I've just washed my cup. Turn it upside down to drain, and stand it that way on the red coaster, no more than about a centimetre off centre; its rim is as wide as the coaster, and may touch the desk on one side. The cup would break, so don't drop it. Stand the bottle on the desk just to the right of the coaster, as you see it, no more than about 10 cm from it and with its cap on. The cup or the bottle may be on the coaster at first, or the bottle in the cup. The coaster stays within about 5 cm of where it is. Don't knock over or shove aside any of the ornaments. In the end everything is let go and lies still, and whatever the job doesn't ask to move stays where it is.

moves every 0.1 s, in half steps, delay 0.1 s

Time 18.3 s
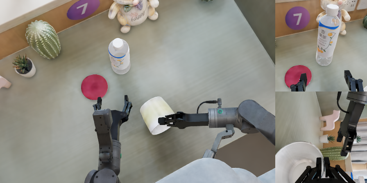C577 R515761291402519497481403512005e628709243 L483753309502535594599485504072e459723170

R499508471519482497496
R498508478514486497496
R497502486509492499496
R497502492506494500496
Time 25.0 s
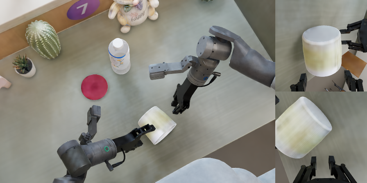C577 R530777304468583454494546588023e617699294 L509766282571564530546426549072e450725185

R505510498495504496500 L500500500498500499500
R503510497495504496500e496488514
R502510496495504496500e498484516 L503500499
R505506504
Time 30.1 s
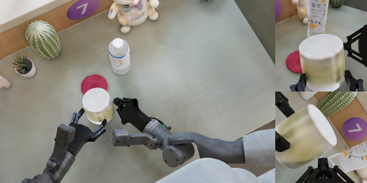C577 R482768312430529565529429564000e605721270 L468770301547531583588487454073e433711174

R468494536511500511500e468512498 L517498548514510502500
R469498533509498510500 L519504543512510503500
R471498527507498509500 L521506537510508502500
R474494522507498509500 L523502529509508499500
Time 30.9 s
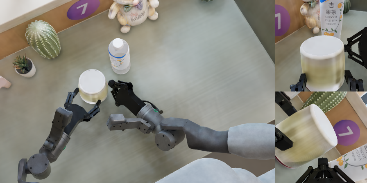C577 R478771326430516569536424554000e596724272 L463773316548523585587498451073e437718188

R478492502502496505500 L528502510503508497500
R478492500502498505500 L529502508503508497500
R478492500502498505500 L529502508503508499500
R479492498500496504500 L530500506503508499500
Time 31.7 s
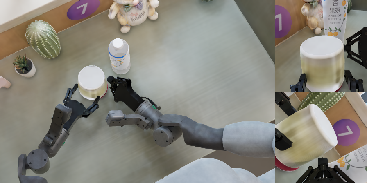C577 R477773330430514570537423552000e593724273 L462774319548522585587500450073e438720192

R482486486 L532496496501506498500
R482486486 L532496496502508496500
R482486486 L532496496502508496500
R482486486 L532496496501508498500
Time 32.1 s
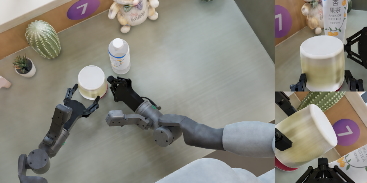C577 R477773330430514570537423552000e593724273 L462774319548522585587500450073e438720192

R482486486 L531496498501506498500
R482486486 L531496498501506498500e512508498
R484490487 L534498497501506498500
R486494488 L534502497502506496500
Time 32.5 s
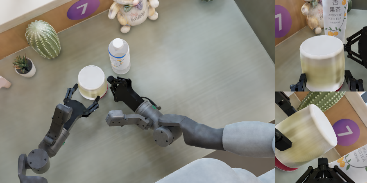C577 R477773330430514570537423552000e593724273 L462775319548522585587501451073e438720193

R486502488 L534510497502508496500
R484508487 L534516497502508496500
R482504486 L531514498501506498500
R482500486 L531508498501506498500
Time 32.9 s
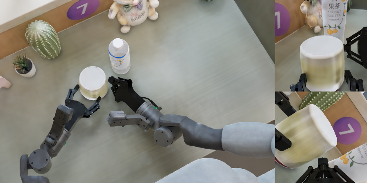C577 R478775330430513570538423552000e592724272 L463777319548521585587500450073e440721194

R483498489 L530506495501506498500
R485496489 L528502494501508498500
R491492496 L519502495499508497500
R495492502 L509500495499506497500
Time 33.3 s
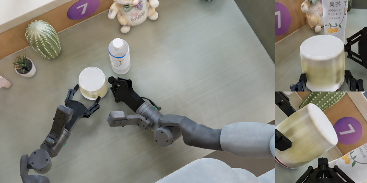C577 R477776330430513570538423552000e591725272 L462778319549521585587500450073e440721194

R500492506 L502500496
R502490510 L494498498
R509490510 L490496494
R513492510 L488494486
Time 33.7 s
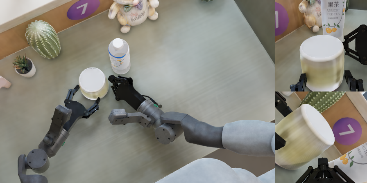C577 R478775332429512569538424553000e593724273 L462778319551521584585499448073e439721194

R517488496 L488488478
R518482482 L489482474
R525478471 L485476468
R529474467 L483470463
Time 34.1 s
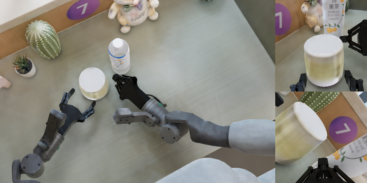C577 R482772331429512569538424553000e597723273 L459775315551521584586499448073e437719190

R529474467 L481470462
R526474468 L485472463
R516484478 L494484478
R505496489 L501496492
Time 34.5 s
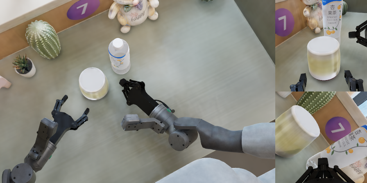C577 R487768325429512569538424553000e605721272 L455769308551521584586500448073e434715183

R500500496 L505500498
L503500497
L503500497
hold
hold
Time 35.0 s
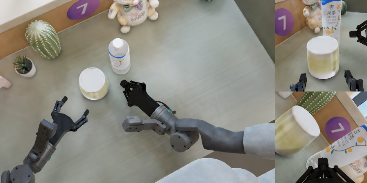C577 R488767325429512569538424553000e606720272 L455769307551521584585499448073e433714183

hold
hold
hold
hold
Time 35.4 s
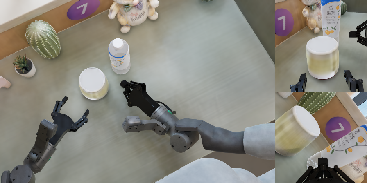C577 R488767325428512569538424553000e606720272 L455769307551521583585499448073e433714183

hold
hold
hold
hold
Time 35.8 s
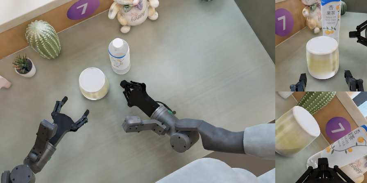C577 R488767325428512569538424553000e606720272 L455769307551521583585499448073e433714183

hold
hold
hold
hold
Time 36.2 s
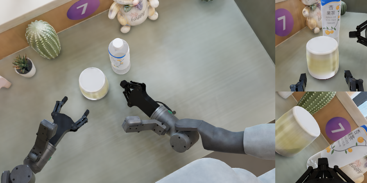C577 R488767325428512569538424553000e606720272 L455769307551521583585499448073e433714183

done
